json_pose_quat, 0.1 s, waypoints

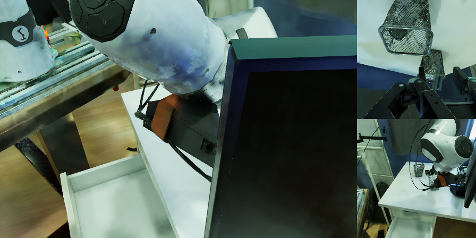R 563 145 190, 9 71 -70, -99 3 -10, 44. Camera 717 -219 501, -48 55 -68, 75 66 0
{"arm": {"position": [0.563, 0.145, 0.190], "rotation": [0.308, -0.657, 0.647, 0.235], "gripper": 0.044}}

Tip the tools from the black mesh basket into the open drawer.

{"arm": {"position": [0.572, 0.166, 0.150], "rotation": [0.309, -0.654, 0.651, 0.232]}}
